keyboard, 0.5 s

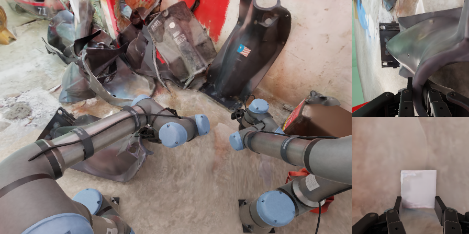R 381 962 514, 0 100 0, 90 0 45, 49. L -140 741 408, -80 57 16, 56 82 -11, 16. Camera 980, 2 82 57, 100 -3 0

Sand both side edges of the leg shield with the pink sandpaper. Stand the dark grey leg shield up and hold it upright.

R> z21 L> d1 s1 i1 z39
